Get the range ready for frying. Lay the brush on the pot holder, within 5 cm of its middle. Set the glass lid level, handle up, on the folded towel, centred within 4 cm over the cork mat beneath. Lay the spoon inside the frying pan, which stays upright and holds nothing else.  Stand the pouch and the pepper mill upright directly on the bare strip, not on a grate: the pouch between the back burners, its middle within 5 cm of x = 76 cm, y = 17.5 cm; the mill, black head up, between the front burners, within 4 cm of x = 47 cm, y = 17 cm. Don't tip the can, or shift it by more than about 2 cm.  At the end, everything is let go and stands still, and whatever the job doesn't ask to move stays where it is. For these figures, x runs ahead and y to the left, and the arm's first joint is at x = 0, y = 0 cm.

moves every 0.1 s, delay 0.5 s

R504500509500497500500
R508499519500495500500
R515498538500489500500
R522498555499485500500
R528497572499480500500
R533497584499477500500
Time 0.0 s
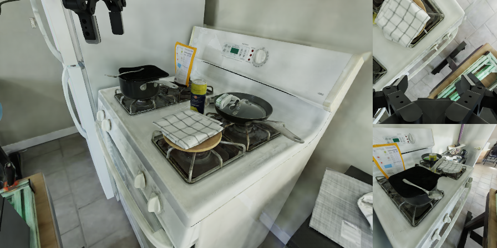C533 R466515338502600502490502401085

R535497591499475500500
R537497596499474500500
R537498598499473501500
R537498599499473501500
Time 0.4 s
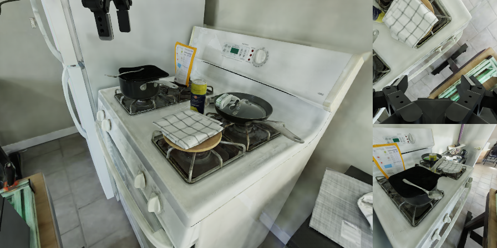C533 R471514348501600501499501400085

R537498599499473501500
R537498598499473500500
R534498590499475500500
R531499582499477500500
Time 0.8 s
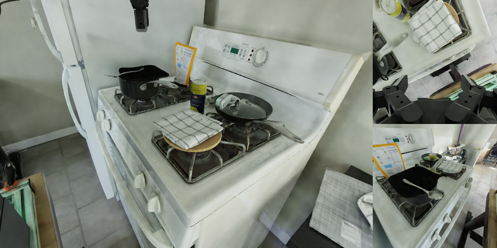C533 R478513367501600501517501401085

R524500566499482500500
R519500552499485501500
R514501539499489501500
R510501529499492501500
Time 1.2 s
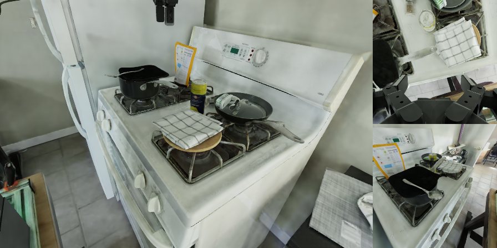C533 R488512393501600501541500409085

R506501519500495501500
R503501511500497500500
R501502506
R500502503
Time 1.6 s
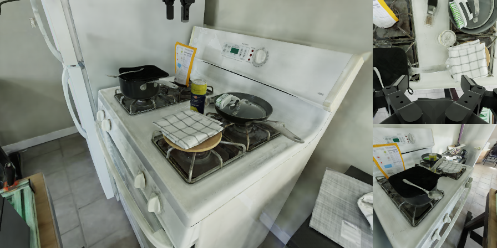C533 R494511409501600500554500416085

R500502502
hold
hold
hold
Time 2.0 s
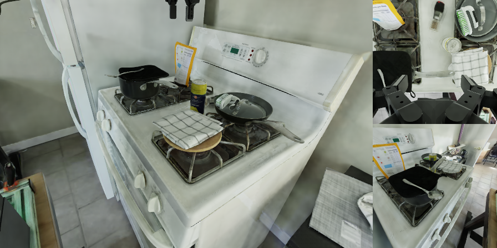C533 R496511413501600500557500418085

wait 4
R505507503499501500471
R510515506498503499471
R521531514496506499471
R531546520495508498490
R540560526493511497485
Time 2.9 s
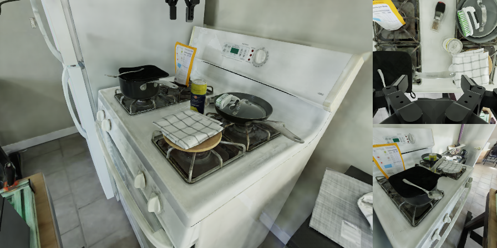C533 R496512414501600500558500419085

R546569530492512496500
R550576533491513495500
R552579534491514495500
R553581534492514495500
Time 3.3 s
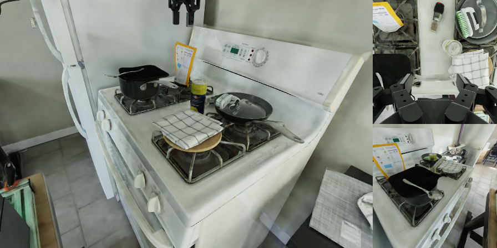C533 R498515415501600499556498417064

R554583534492513496500
R553583532493511497500
R552584530494509497500
R547576526496506498500
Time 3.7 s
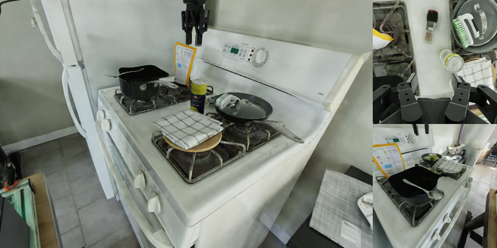C533 R510533423504599491547490412056

R541568522498504499500
R532555516499503499500
R526543512
R519532507
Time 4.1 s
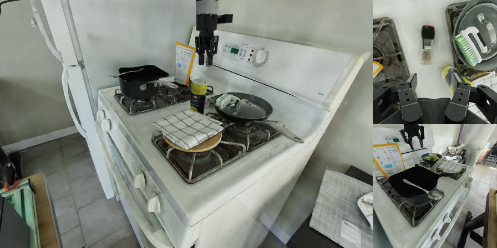C533 R523553432506599484537483409056

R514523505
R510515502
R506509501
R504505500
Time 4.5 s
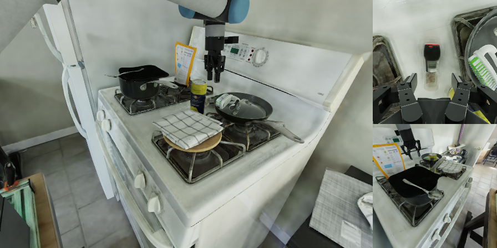C533 R531567437507598482534481408056

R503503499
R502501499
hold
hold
